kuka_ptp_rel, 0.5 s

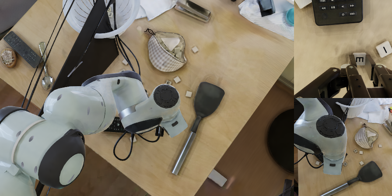R joints -6 37 -30 -125 41 152 32, 410 -343 14, 0 1 -100, 99 -16 0, 20. Camera 123 -298 1421, 26 0 -97, 0 -100 0

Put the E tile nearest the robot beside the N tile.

PTP_REL {A1 0.68, A2 -1.51, A3 -1.11, A4 -0.53, A5 -0.85, A6 -1.14, A7 0.36}
GRIP(0.0)
